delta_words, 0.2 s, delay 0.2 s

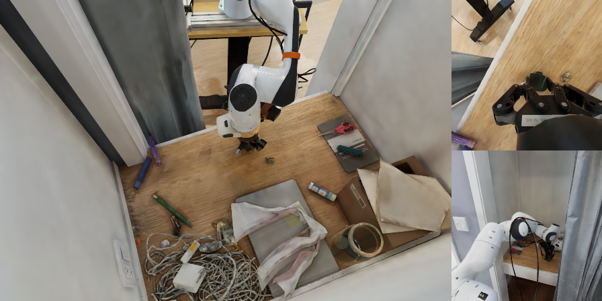R 75 958 510, 10 99 13, 81 0 -59, 47. Camera 993, 0 89 45, 100 0 0

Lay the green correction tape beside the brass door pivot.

R down 13 near 8 tipnear 1 cw 2 tipleft 1 close 40
